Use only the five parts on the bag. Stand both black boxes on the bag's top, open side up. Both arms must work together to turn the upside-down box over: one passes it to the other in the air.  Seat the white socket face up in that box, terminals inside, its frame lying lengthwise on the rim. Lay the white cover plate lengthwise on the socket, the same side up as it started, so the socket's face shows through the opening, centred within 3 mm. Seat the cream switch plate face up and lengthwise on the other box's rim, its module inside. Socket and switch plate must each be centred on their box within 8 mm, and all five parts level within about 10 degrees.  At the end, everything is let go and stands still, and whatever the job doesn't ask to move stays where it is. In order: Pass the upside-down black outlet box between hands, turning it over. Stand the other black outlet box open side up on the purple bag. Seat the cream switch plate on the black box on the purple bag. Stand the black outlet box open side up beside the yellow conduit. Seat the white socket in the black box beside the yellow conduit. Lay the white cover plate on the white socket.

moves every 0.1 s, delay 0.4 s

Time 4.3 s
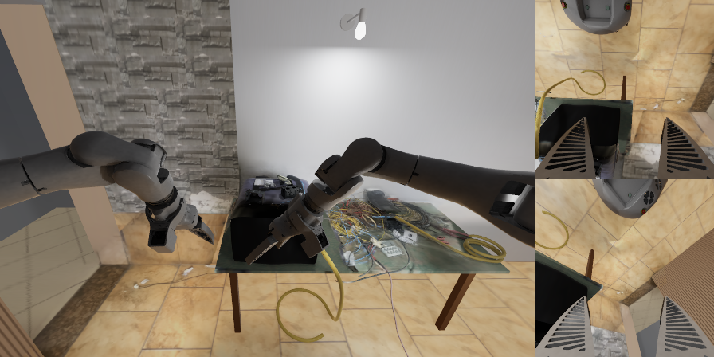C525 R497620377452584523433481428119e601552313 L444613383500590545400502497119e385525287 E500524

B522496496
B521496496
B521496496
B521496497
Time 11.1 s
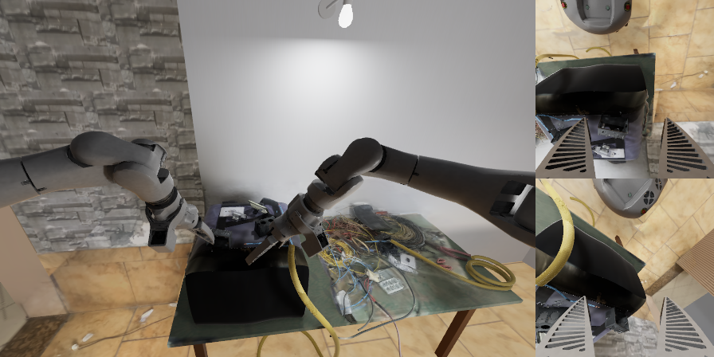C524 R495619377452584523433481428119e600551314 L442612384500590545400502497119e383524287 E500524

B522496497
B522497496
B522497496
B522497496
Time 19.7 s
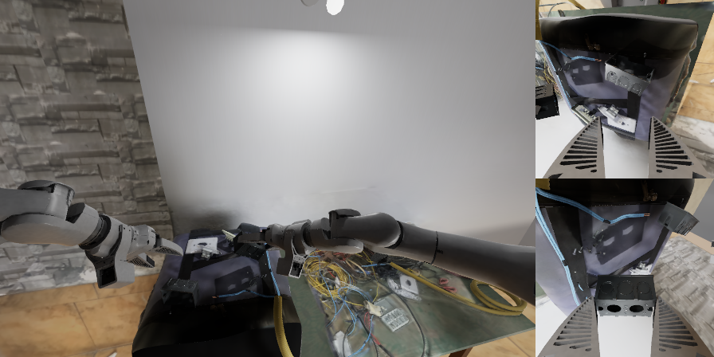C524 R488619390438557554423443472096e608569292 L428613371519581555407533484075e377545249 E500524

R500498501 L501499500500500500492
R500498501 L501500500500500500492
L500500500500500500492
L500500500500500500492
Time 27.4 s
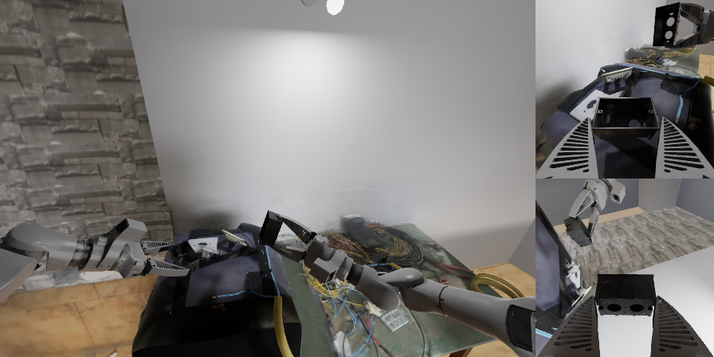C524 R507608396416483552529406515095e599584285 L431629379557561555567504426109e386570247 E500524

L500498501
L500499501
hold
hold
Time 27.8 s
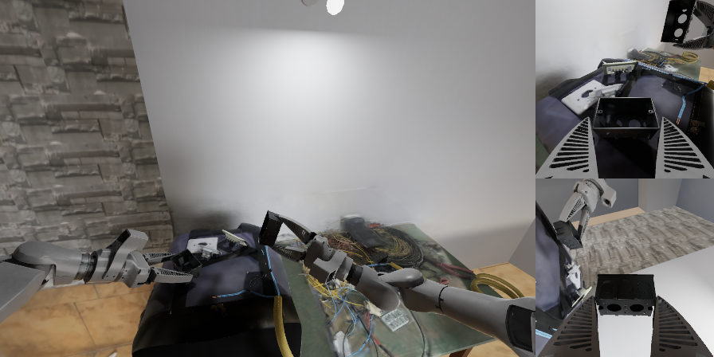C524 R506608395416483552529406515095e599584285 L431634379558560555569499428109e388574248 E500524

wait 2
L500508501
L500516501501499500500
L500517500
L499515499
L499509499
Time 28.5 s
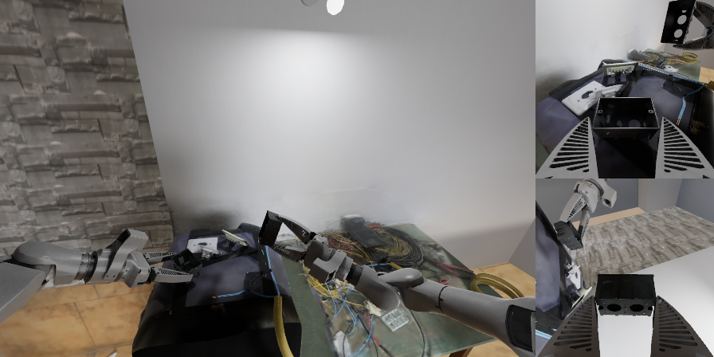C524 R506608395416483552529406515095e599584285 L431634380558560555569499428109e388574248 E500524

L499505500
L499503500500501501514
L498502499500501501512
L496486498499499502508
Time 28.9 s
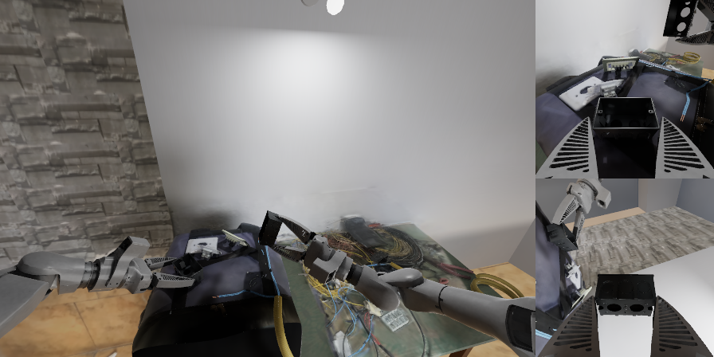C524 R506608395416483552529406515095e599584285 L432639380558559556570500428109e389576247 E500524

L494471497497498503500
L506473509491494505500e488481520
L517480522486491508500e492481546
L519477533486489511500
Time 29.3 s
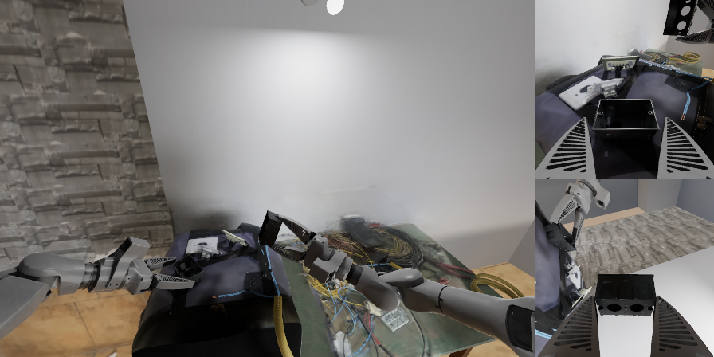C524 R506608395416483552529406515095e599584285 L431637380557559556570500429119e389574249 E500524

L519471541488487511500
L513472533493490507500
L505475524499494504500
L496487515499495505500
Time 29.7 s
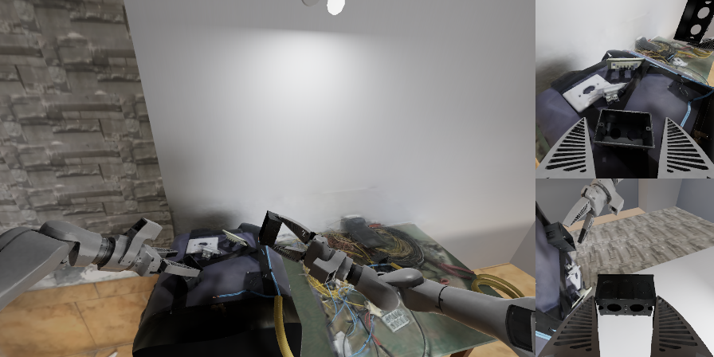C524 R506608395416483552529406515095e599584285 L436632385544575549578495438120e387568261 E500524

L496492513497495505500
L496489518497493506500
L499487521496492507500
L499486522497492507500e509465535
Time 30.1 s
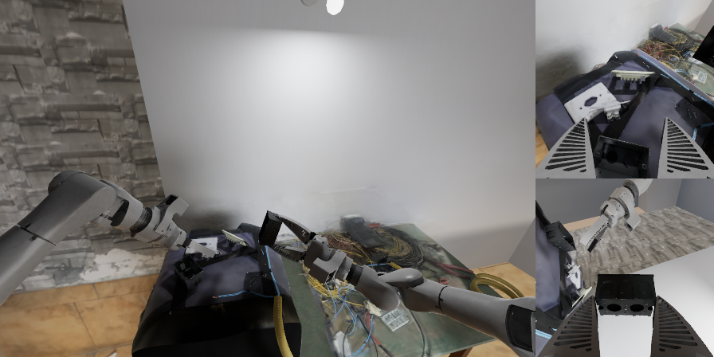C524 R506608395416483552529406515095e599584285 L444626392535582546584495446120e388558281 E500524

L499484523498492506500
L499487517500496503500
L500492507
L498498500
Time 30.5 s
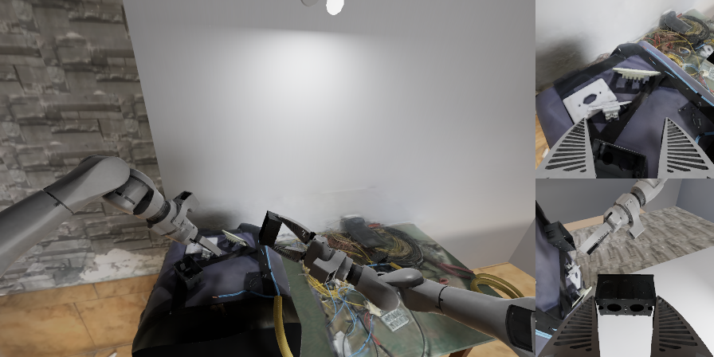C524 R506608395416483552529406515095e599584285 L446627396524588541589498454120e389546292 E500524

L497501499
L497501499
L498501499
hold
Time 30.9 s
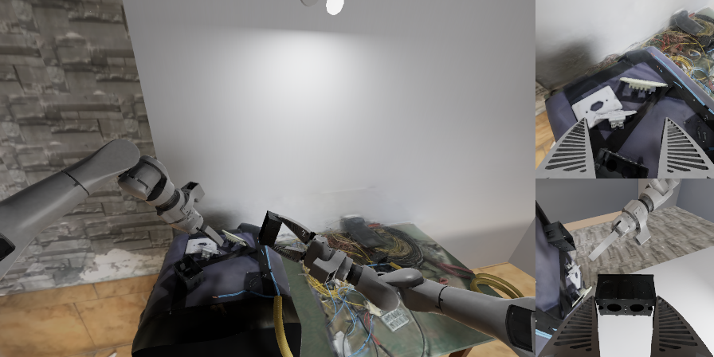C524 R506608395416483552529406515095e599584285 L446623400521588542590499457120e391542298 E500524

hold
hold
hold
B503500495
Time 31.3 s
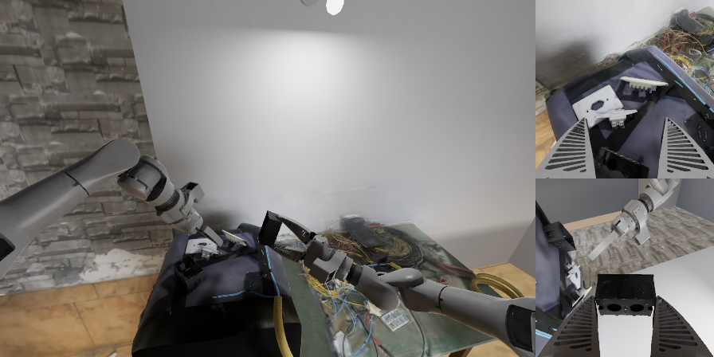C524 R506608395416483552529406515095e599584284 L446623400520588542590500457120e391542299 E500524

B504501490
B505502485
B506503483
B506504481
B506504481
B506505481
B506505481
B506506481
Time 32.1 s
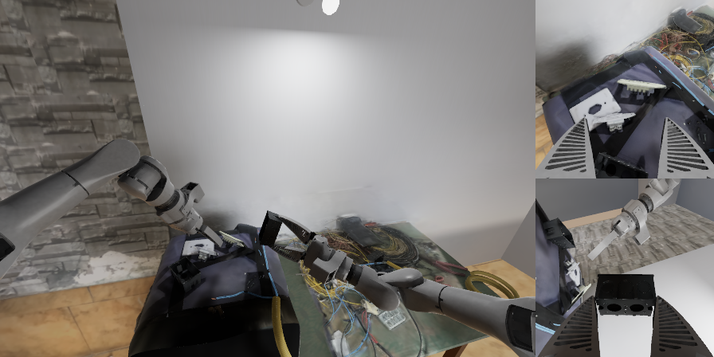C525 R506613396417483553529406515095e597589284 L446629401521588542590500456120e390547300 E500524

B506506481
B506506481
B506506481
B506506481
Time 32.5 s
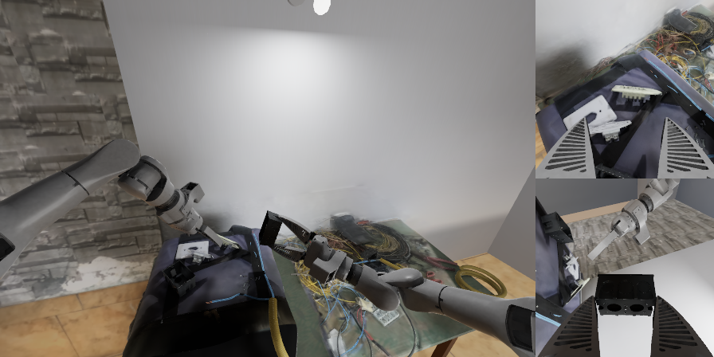C524 R507612394416483552529406515095e599587284 L446627399520588542590500457120e392546297 E500524

B506506481
B506506481
B506506481
B506505481
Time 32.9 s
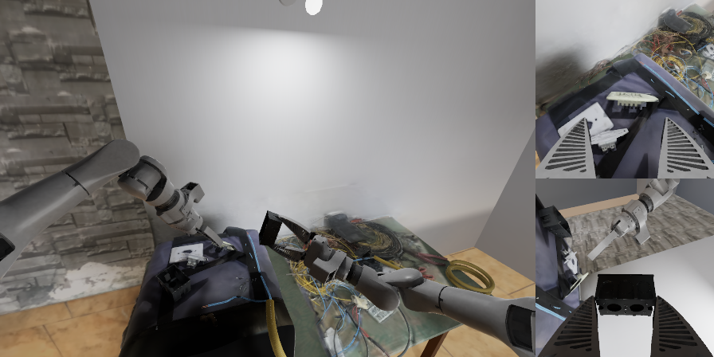C524 R507611395416483552529406515095e600587285 L446626400520588542590500457120e392545298 E500524

B506505481
B504505487
B503504492
hold
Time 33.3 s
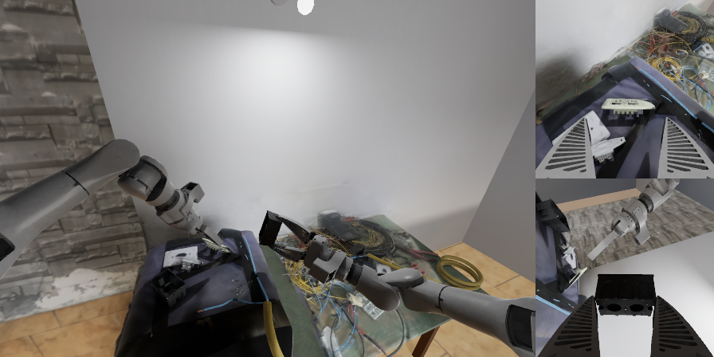C524 R507611395416483552529406515095e600587285 L446626400520588542590500457120e392545298 E500524

hold
hold
hold
L501509505500499500500
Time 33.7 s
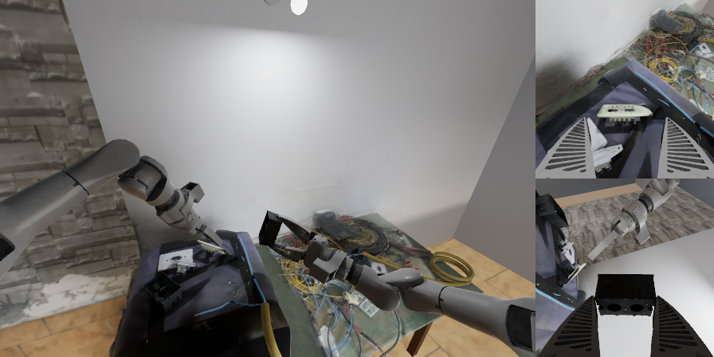C524 R506613396416483551529406516095e599589286 L445628400520588542591500458120e392547298 E500524

L502519509500498500500
L507526511500498499500
L508529512500498499500e507499509
L507522509e504493508
L502505512
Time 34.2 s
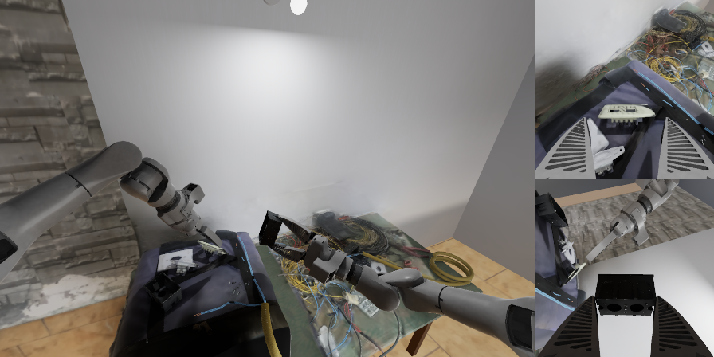C524 R506613396416483551529406516095e599589286 L445632402518589543591501459120e393547299 E500524

L502499507
L502499502
L501499501500500499495
L501499501500500499495
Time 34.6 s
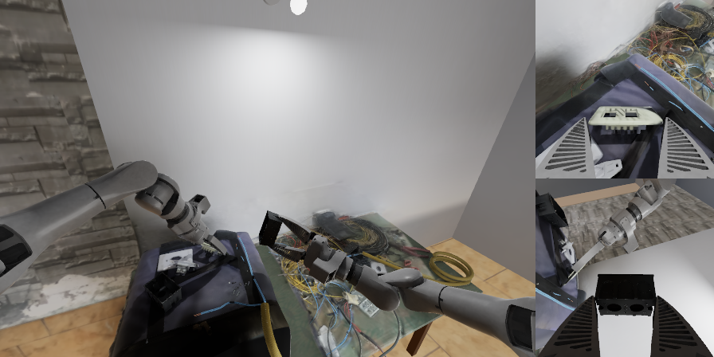C524 R506613396416483551529406516095e599589286 L447641405517589543592501461120e395548301 E500524

L500500501500499500490
L500500501500499500495
L502500500500500499495
L502500499500500499495
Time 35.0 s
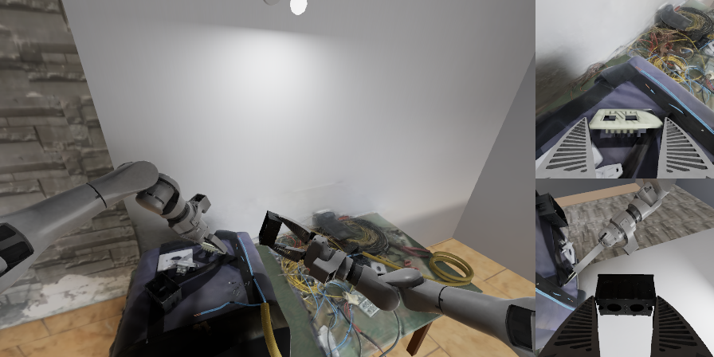C524 R506613396416483551529406516095e599589286 L447641405518589543592501461117e396548302 E500524

L500500500500500500505
hold
hold
hold
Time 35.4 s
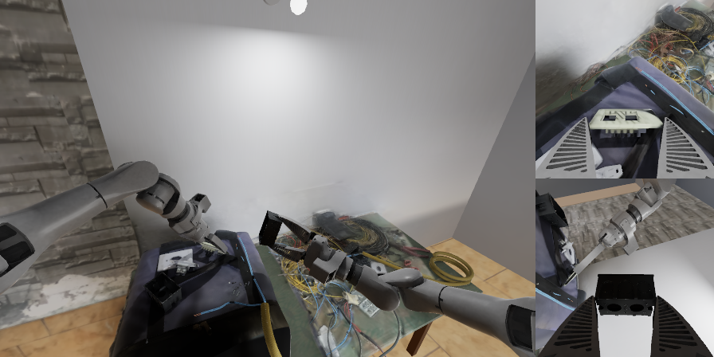C524 R506613396416483551529406516095e599589286 L447641406518588543592500461117e396547302 E500524

hold
L499493499
L499486498
L495475493503501498500
L490467489506502496500e474478471
L481476481511503492500e463475446
L472480479516504490500
L470494475513504493500
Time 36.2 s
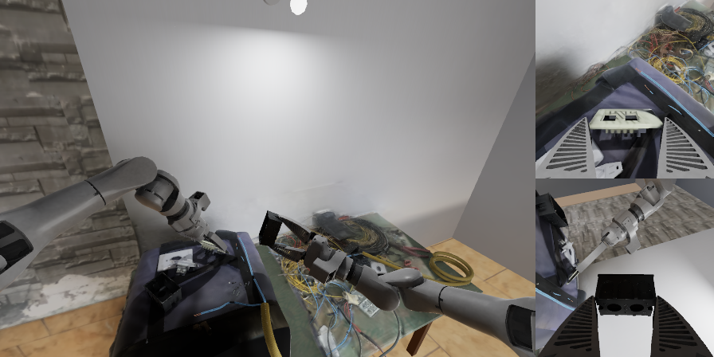C524 R506613396416483551529406516095e599589286 L447635405519588544592500460117e392545297 E500524

L476501476509503495500
L482499483507502496500
L486499487506502497500
L491516478503502496500
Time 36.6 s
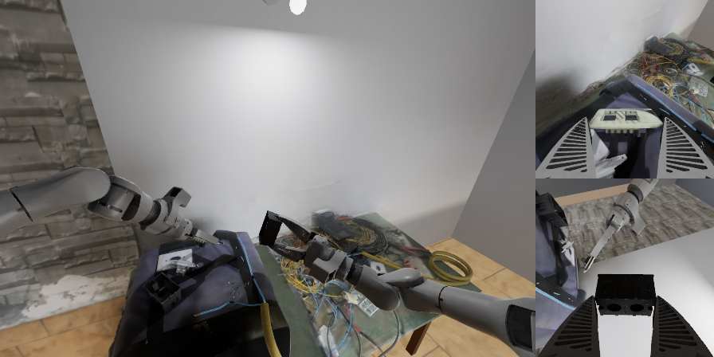C524 R506613396416483551529406516095e599589286 L440627398532575558589496455117e382536279 E500524

L492524473501502496500e498513473
L491522472502502496500e498514470
L491522470503502495500e496527463
L486522462507503493500e495547445
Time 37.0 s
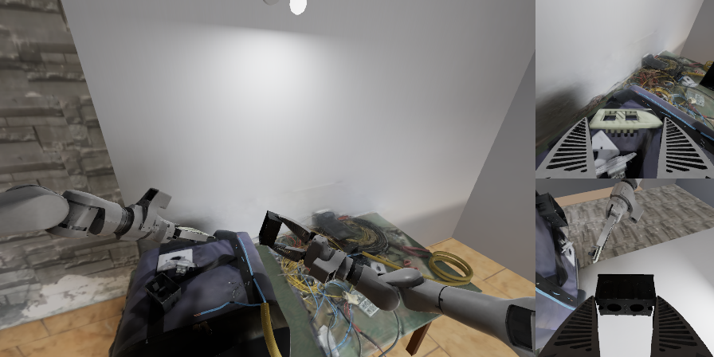C524 R506613396416483551529406516095e599589286 L435620397537565566588498452116e379533265 E500524

L483522456509503490500
L482520450513503487500
L480509451518504487500
L479507449520503487500
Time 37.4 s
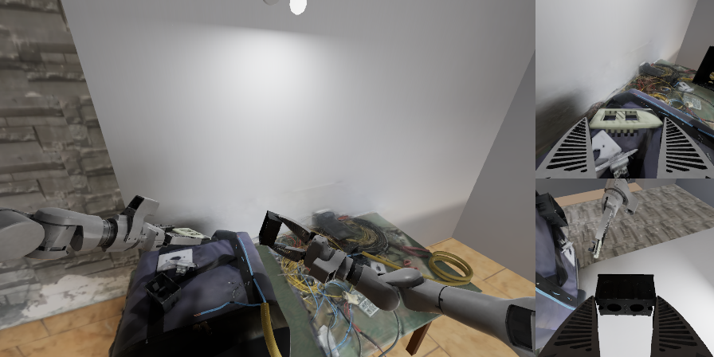C524 R506613396416483551529406516095e599589286 L431620391544555571585500448116e379541252 E500524

L479505451520502487500e527551463
L481503459518501489500e528547478
L484500468517500491500
L491499483510500496500
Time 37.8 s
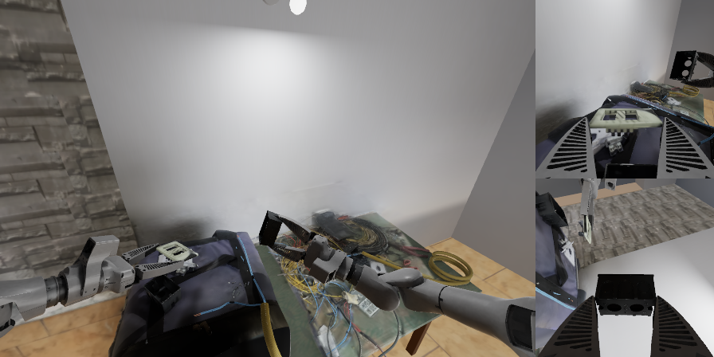C524 R506613396416483551529406516095e599589286 L424625372556529578582498442116e382560231 E500524

L496497497504499499500
L500495501
L500497500
L500497500
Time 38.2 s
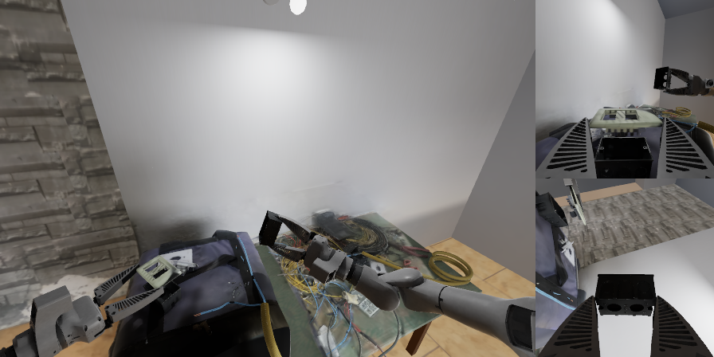C524 R506613396416483551529406516095e599589286 L418627358559506580580500441116e390575223 E500524

L500498500
L500498500
hold
hold
hold
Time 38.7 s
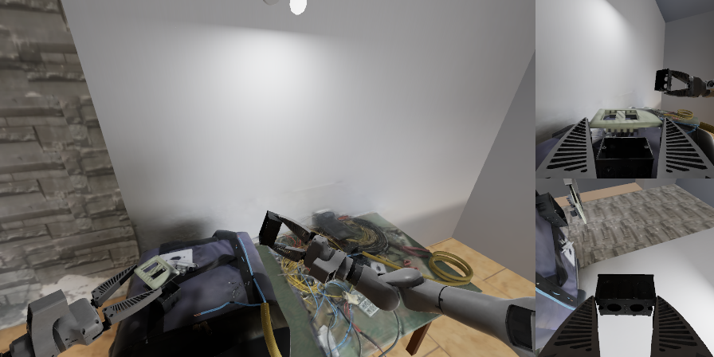C524 R506613396416483551529406516095e599589286 L418626358559505580581500441116e391577224 E500524

L500508501
L501517502
L501521502499499500500
L500521501
L501522500
L501522500
L501516501
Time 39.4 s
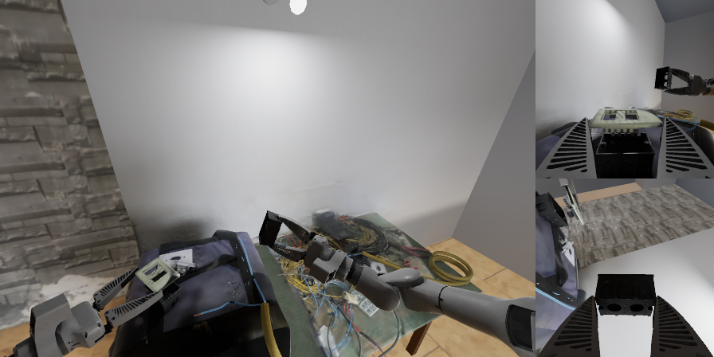C524 R506613396416483551529406516095e599589286 L418631359559505581581500441116e393579226 E500524

L501512501
L501507500
L502505500
L502503499500501501514
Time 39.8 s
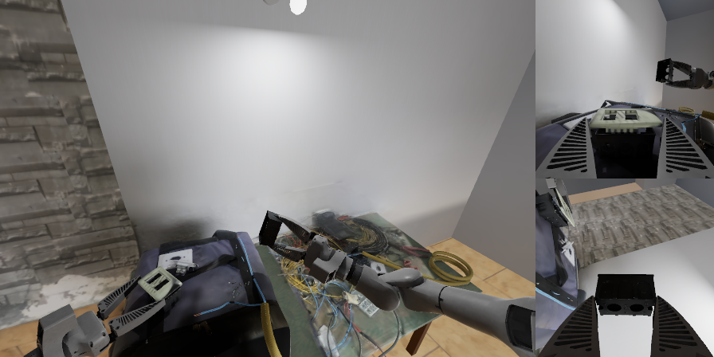C524 R506613396416483551529406516095e599589286 L418639359558505581581499442116e395583229 E500524

L502503498500501501505
L499489492496501498500
L496477485493502495500
L512469496484503488500
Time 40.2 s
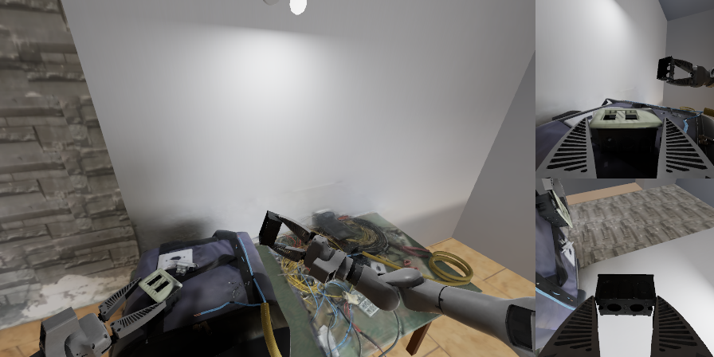C524 R506613396416483551529406516095e599589286 L418641359558505581581500442117e395583230 E500524

L530466511476504482500e472450491
L543468516472505480500e473451504
L546473517470506481500
L550478518468505480500
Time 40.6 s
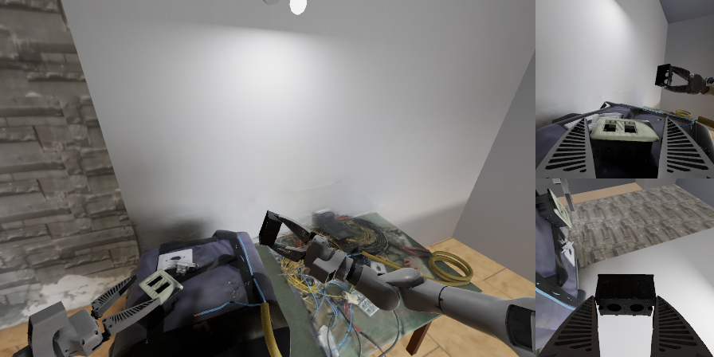C524 R506613396416483551529406516095e599589286 L417630358559507580580487442120e390575227 E500524

L551481521467504479500
R486500496 L549484521467503480500
R471500493 L546485522469503483500
R457501490 L540487523472502485500e499497549
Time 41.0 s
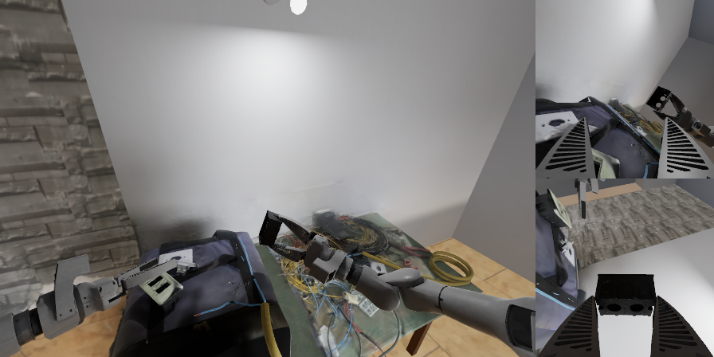C524 R506613396416483551529406516095e599589286 L434616367567518572566440454120e382560231 E500524

R451500489499501499500 L535485526474500487500e503503548
R455500489 L530482525478499488500
R462500490 L524482523482499491500
R479500494 L511487515492500496500
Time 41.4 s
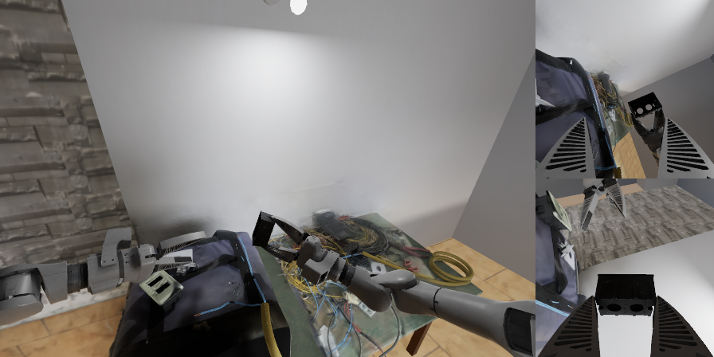C524 R496613394416483551528405515095e598590285 L454613373575529559542410491120e379554248 E500524

R492501496 L501489509e502503506
R499503499 L499498501
R500502499 L499502499
R500502499 L499503499
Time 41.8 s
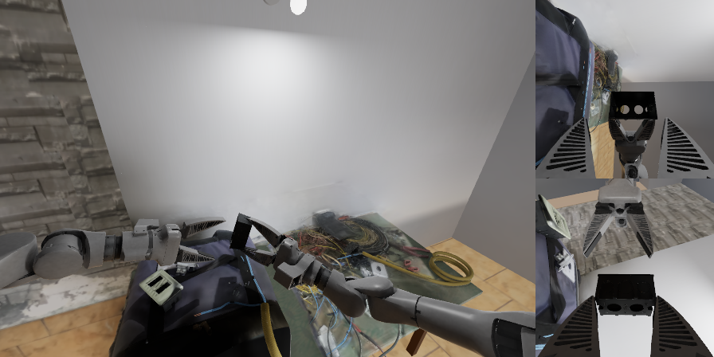C524 R481612391416484552528405516095e596593283 L465608380579533551529406516120e380555261 E500524

R500502499 L499503499
R500502499 L500503499
hold
hold
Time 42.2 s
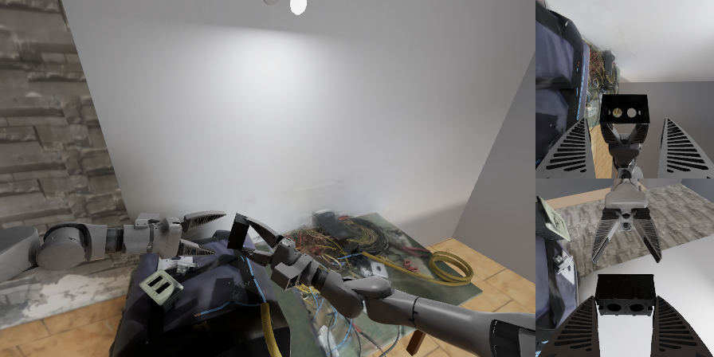C524 R481612391416484552528405516095e595593283 L465607381579532551528405515120e380555263 E500524

hold
hold
L512505508
L523511517
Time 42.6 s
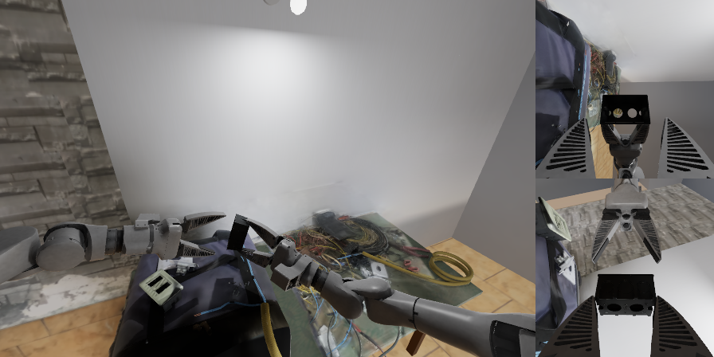C524 R481613390416484552528405516095e595593283 L465608381579533551529406516120e381557264 E500524

L523505522
L520499521
L511498512500499499495
L503496506500499499495
L499497503500499499492
L499498502500499499492
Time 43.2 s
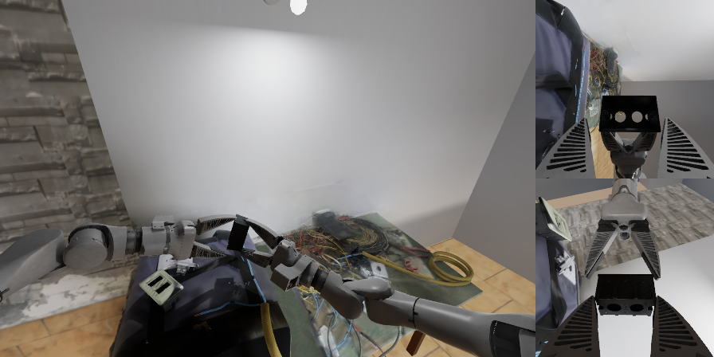C524 R481613390416484552528405516095e595593283 L474613386580534550530406516120e383562268 E500524

L499497502500499500492
L500497502500499500492
L500498501500500500492
L499499501500500499492
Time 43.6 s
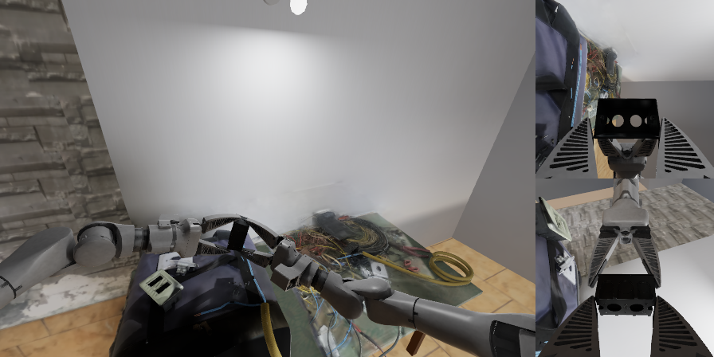C524 R481613390416484552528405516095e595593283 L475613387579534551530406516107e384563269 E500524

L500499501500500499495
L500499501500500500506
hold
hold
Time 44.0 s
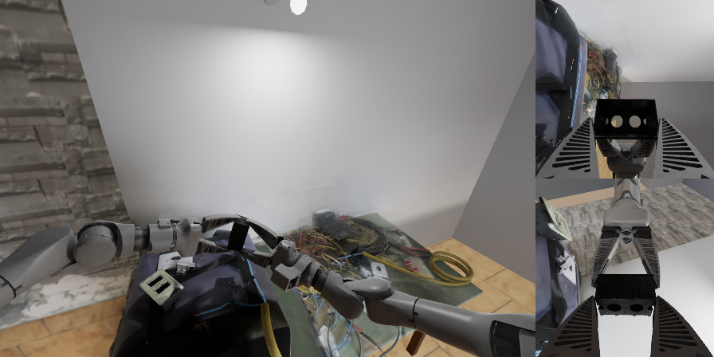C524 R480613390416484552528405516095e595593283 L475613387579534551529406517104e384563269 E500524

hold
hold
R500500499500500500525
R501500499500500500525
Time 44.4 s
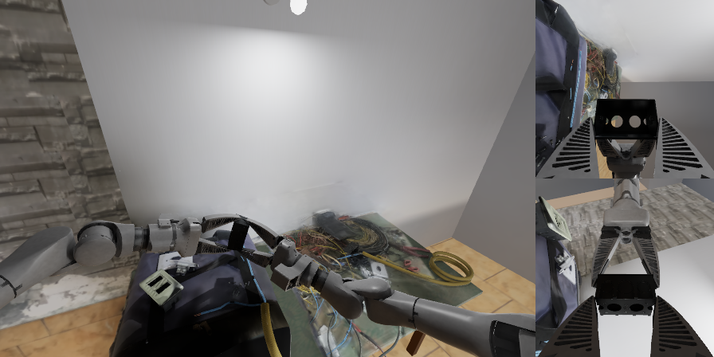C524 R481613390416484552528405516095e595593283 L475612388579533551529406517104e384563270 E500524

R515503491500500500514
R528506483
R539509476 L497507499504501514500
R545510473 L493514498508502528500
R543511475 L490517497510506540500
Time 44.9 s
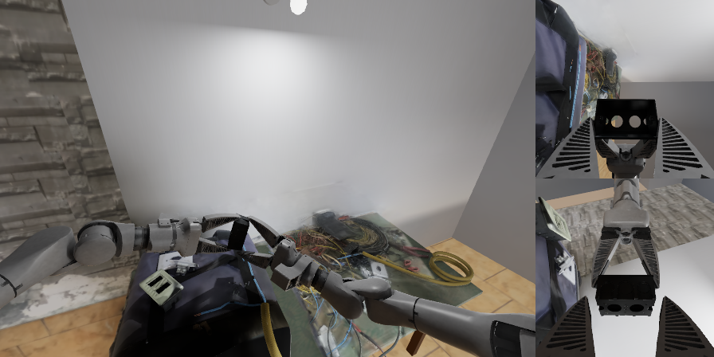C524 R482613389416484552528405516118e598593281 L475612388579533551529406517104e384562269 E500524

R537510478 L489521496510508546500
R521506487 L488513501511511547500
R507503496 L489510503509513547500
L493504506506513539500
